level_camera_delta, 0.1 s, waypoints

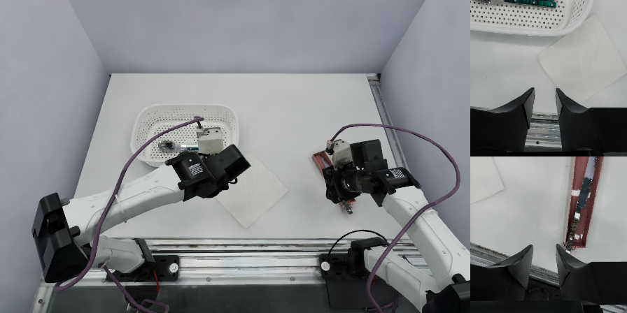R 294 759 314, -22 88 42, 92 4 40, 36. L -65 695 326, -7 77 63, 99 0 11, 34. Camera 856, 0 87 50, 100 0 0

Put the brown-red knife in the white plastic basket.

R519499498501507498499 L500500500501499500499
